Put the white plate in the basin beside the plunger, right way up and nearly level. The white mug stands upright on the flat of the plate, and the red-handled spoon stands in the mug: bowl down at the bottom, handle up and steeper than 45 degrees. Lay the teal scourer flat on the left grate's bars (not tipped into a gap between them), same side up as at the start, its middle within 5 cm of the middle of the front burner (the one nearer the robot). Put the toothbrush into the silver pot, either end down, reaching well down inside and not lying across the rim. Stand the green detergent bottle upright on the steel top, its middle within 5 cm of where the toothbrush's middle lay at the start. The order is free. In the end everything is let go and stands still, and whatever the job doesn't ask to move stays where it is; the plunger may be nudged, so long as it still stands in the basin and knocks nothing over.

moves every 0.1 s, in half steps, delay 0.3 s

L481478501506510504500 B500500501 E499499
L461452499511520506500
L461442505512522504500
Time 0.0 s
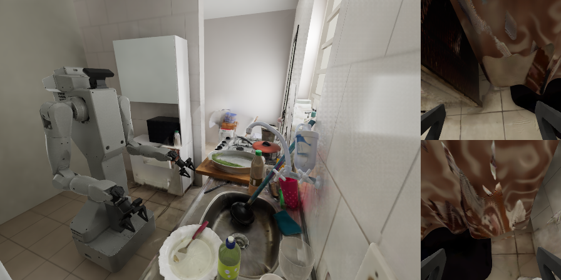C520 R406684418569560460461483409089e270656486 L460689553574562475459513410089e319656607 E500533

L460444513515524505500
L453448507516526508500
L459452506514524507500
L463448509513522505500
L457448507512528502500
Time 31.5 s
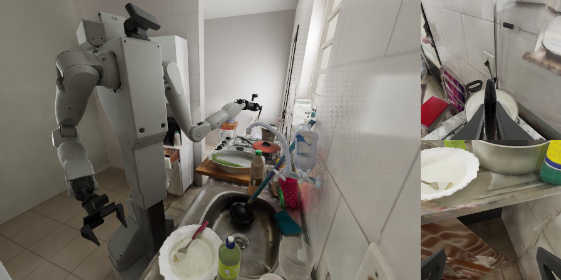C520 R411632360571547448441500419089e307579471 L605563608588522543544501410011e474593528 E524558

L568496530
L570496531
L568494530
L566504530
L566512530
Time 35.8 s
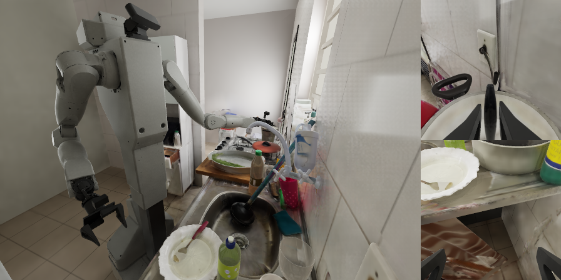C520 R411632360571547448441500419089e307579471 L637602623588521542543501410028e498576542 E524558

hold
hold
hold
hold
L473476485
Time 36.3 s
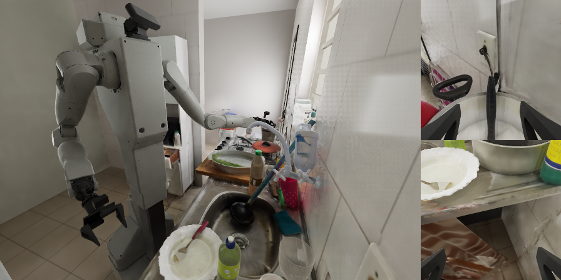C520 R411632360571547448441500419089e307579471 L637602623588521543543501410058e497577542 E524558

L466470483
L443460469
L458484473
L443468463
L427458453503502503500
L427444445511506501500
L440472441512508505500
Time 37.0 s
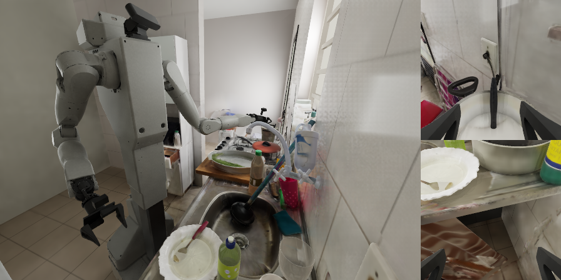C520 R411632360571547448441500419089e307579470 L628594619588521543544501410058e488585537 E524558

L449486442515508508500
L470490455510506505500
L475486451514508506500
L470488444519510509500
L466476435523512508500
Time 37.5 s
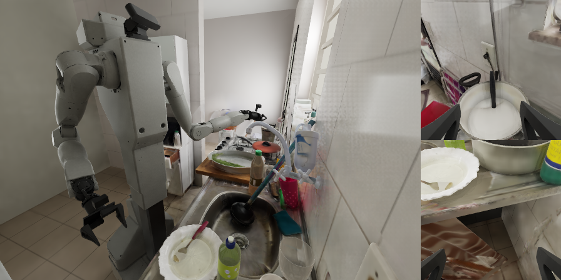C520 R411632360571547448441500419089e307579470 L613583609588519543542510410058e473593532 E524558

L463490434524512509500
L461492434524512509500
L464492438521512508500
L465488440523512508500e438504529
L464486438526512509500e438502536
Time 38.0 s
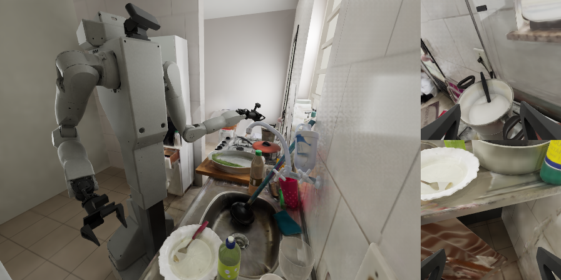C520 R411632360571547448441500419089e307579470 L606579596590517539534528410058e460597533 E524558

L466486443524512509500
L465486448524510509500
L465486440526510509500
L469488438523512508500
L467490441521512508500
